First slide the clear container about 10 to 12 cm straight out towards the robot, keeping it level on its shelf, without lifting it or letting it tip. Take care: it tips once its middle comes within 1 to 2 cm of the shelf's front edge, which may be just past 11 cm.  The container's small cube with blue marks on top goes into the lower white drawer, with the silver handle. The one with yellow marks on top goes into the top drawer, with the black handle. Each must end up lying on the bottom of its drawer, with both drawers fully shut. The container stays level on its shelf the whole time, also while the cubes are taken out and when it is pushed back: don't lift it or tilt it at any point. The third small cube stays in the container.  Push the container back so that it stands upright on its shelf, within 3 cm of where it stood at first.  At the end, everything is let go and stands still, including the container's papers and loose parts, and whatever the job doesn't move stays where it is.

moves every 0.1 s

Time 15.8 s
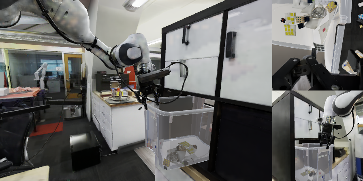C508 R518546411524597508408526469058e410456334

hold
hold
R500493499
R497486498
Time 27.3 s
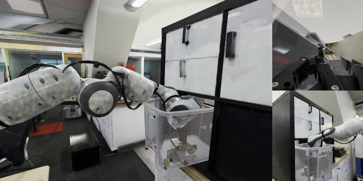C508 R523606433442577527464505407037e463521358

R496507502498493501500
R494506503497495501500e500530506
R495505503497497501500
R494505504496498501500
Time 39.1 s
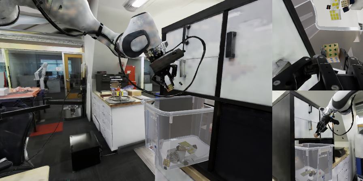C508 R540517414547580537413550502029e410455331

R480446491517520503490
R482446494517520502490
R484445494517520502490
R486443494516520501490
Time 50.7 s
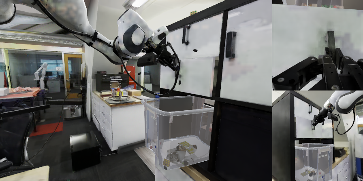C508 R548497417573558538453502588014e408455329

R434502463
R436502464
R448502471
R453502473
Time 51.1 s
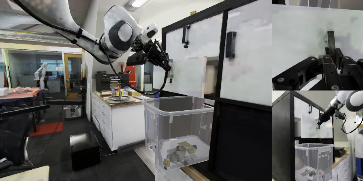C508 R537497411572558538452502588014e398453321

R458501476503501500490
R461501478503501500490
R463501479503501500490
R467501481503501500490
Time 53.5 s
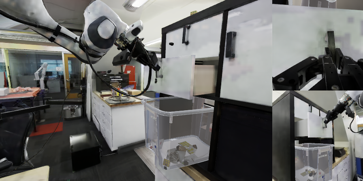C508 R523497403572558538452502588014e385453312

R480501489
R482501489
R482501490
R483501490
R483501490
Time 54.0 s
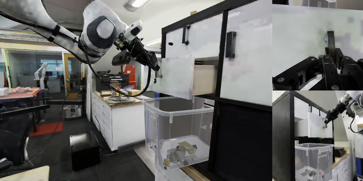C508 R523497403572558538452501588014e384454312

R483501490
R484501491
R486501492
R487501492
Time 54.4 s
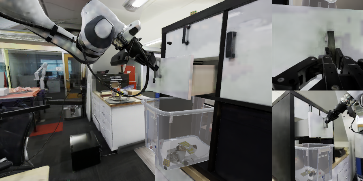C508 R521497402572558538452501588015e383454311

R488501493
R489501494
R491501495
R492501495
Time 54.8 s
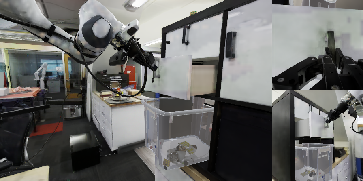C508 R520497401572558538452501588015e382454310

R494501496
R495501497
R496501497
R497501498
R497501498
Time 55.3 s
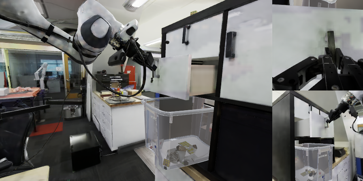C508 R519497401572557538453501588015e381454310

R497501498501501500540
R497501498501501500540
R497501498501500500540
R498502501499498499531
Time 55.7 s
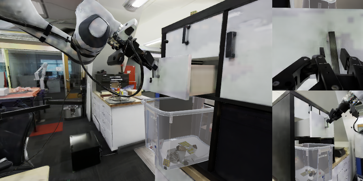C508 R518497400573557538455498589037e380455309

R500502504498498499523
R502502505498498499515
R502501505498498499506
R503501504
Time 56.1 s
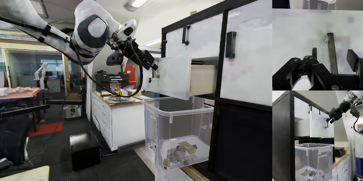C508 R518497400573557538454498589056e379455309

R503501503
R503501503
R503500502
R503499501
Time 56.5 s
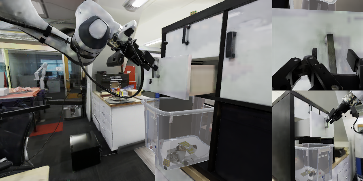C508 R518498400572557539453500588056e380454309

R502498501
R502497501
R492480495
R481464489501500499500
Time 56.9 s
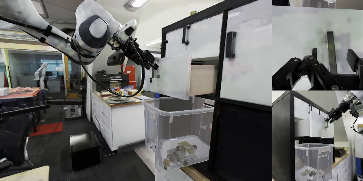C508 R518496400573556539453500588056e379455309

R482445489501500499500
R486434491502500499500
R493429495502500499500
R500430499502500499500
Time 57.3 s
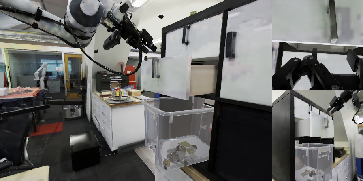C508 R516476398576552540453501588056e375456305

R510434505502500500500
R517436510502500500500
R527440516502499500500e533492515
R535443521502499500500e541491522
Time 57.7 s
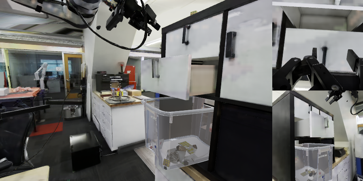C508 R520455400578548540454501589056e379455307

R544447526502499500500
R549450528502499500500
R554453531502499499500
R556455533502499499500
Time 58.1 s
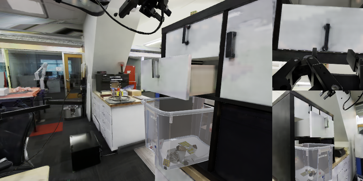C508 R533439406579544542453500588056e392453316

R557455534502500499500
R558455534502500499500
R558453535502500498500
R558452535502499498500
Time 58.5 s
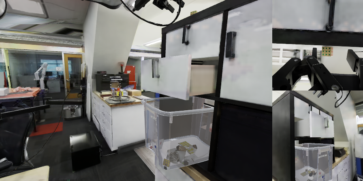C508 R548427414581541543453500588056e407455329

R542465528
R527477519
R514487511
R505492504
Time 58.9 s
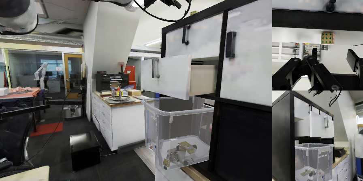C508 R557421420581538543453500588056e418459339

R501495500
R500497498
R500499498
hold
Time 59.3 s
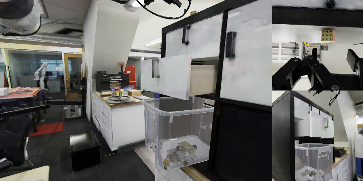C508 R557419420581539544453500588056e420460339

R501502500
R501502501
R500502500
hold
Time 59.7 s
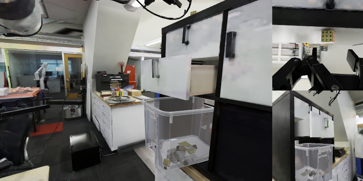C508 R557420420581540544452499588056e420460340

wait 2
R507506502501493499500
R515512505502485497500
R524518507503479496500
R529521509503477494500
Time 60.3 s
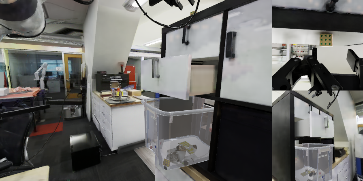C508 R561424421572539557439498579056e423461340

R528519511503482494500
R525513514503486494500
R520507518502492496500
R517504520502496497500
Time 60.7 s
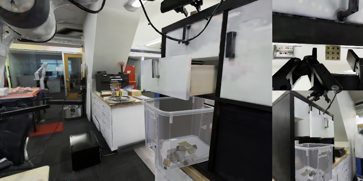C508 R568430424565535567428499570056e430465341

R511500516501498498500
R507498511
R503496506
R501496502
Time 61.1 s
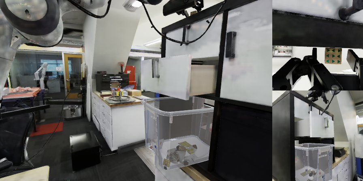C508 R570430427565534568428500569056e433467343

R500497501501499500460
R500498501501499500460
R500500501501500500460
R500501501500500500460
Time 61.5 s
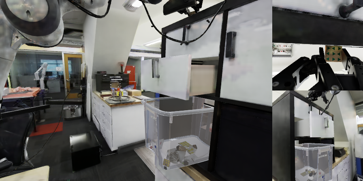C508 R570429427565533569427500569031e434468343

R500501501500500500466
R500500501500500500473
R501500500500500500473
R501500500500500500473
